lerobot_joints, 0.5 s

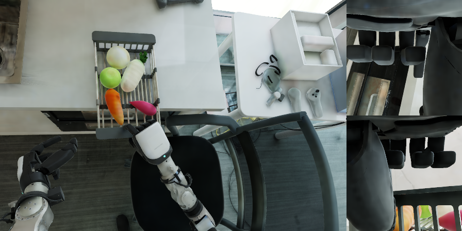R joints -57 -19 14 -1 -77 9 11, 465 20 84, 73 32 -61, -56 -25 -79, 8, tips -7 -95 192, -10 -122 199, 2 -82 117, 27 -85 124, 49 -87 125. L joints -95 66 -24 39 -80 71 13, 471 196 129, 70 -63 -32, -37 -71 60, 45, tips -32 -72 206, -31 -130 210, -24 -74 121, -47 -79 116, -69 -87 113. Camera 343 112 845, 15 -31 -94, -30 -92 26
{"right_j1.pos": -57.4, "right_j2.pos": -18.7, "right_j3.pos": 14.1, "right_j4.pos": -1.1, "right_j5.pos": -77.4, "right_j6.pos": 8.7, "right_j7.pos": 10.8, "right_grip.pos": 7, "right_thumb_x.pos": -7.2, "right_thumb_y.pos": -95.2, "right_thumb_z.pos": 191.7, "right_index_x.pos": -10.5, "right_index_y.pos": -121.9, "right_index_z.pos": 199.4, "right_middle_x.pos": 2.0, "right_middle_y.pos": -81.6, "right_middle_z.pos": 117.1, "right_ring_x.pos": 27.1, "right_ring_y.pos": -85.4, "right_ring_z.pos": 123.5, "right_little_x.pos": 48.6, "right_little_y.pos": -87.0, "right_little_z.pos": 125.2, "left_j1.pos": -94.8, "left_j2.pos": 65.9, "left_j3.pos": -24.3, "left_j4.pos": 38.8, "left_j5.pos": -79.5, "left_j6.pos": 71.2, "left_j7.pos": 13.2, "left_grip.pos": 43, "left_thumb_x.pos": -31.5, "left_thumb_y.pos": -72.4, "left_thumb_z.pos": 205.6, "left_index_x.pos": -31.2, "left_index_y.pos": -130.3, "left_index_z.pos": 210.5, "left_middle_x.pos": -24.1, "left_middle_y.pos": -74.0, "left_middle_z.pos": 121.2, "left_ring_x.pos": -47.3, "left_ring_y.pos": -79.1, "left_ring_z.pos": 115.8, "left_little_x.pos": -69.0, "left_little_y.pos": -87.0, "left_little_z.pos": 112.5}

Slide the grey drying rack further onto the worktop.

{"right_j1.pos": -77.9, "right_j2.pos": -20.6, "right_j3.pos": 10.7, "right_j4.pos": 34.9, "right_j5.pos": -71.9, "right_j6.pos": 0.1, "right_j7.pos": -4.4, "right_grip.pos": 0, "right_thumb_x.pos": -7.1, "right_thumb_y.pos": -95.2, "right_thumb_z.pos": 191.7, "right_index_x.pos": -10.5, "right_index_y.pos": -121.9, "right_index_z.pos": 199.4, "right_middle_x.pos": 2.0, "right_middle_y.pos": -81.6, "right_middle_z.pos": 117.1, "right_ring_x.pos": 27.1, "right_ring_y.pos": -85.4, "right_ring_z.pos": 123.5, "right_little_x.pos": 48.6, "right_little_y.pos": -87.0, "right_little_z.pos": 125.2, "left_j1.pos": -94.4, "left_j2.pos": 66.1, "left_j3.pos": -24.1, "left_j4.pos": 38.9, "left_j5.pos": -79.4, "left_j6.pos": 71.3, "left_j7.pos": 12.9, "left_grip.pos": 52, "left_thumb_x.pos": -31.5, "left_thumb_y.pos": -72.8, "left_thumb_z.pos": 205.5, "left_index_x.pos": -31.2, "left_index_y.pos": -130.0, "left_index_z.pos": 210.4, "left_middle_x.pos": -24.1, "left_middle_y.pos": -74.0, "left_middle_z.pos": 121.2, "left_ring_x.pos": -47.3, "left_ring_y.pos": -79.1, "left_ring_z.pos": 115.8, "left_little_x.pos": -69.0, "left_little_y.pos": -87.0, "left_little_z.pos": 112.5}
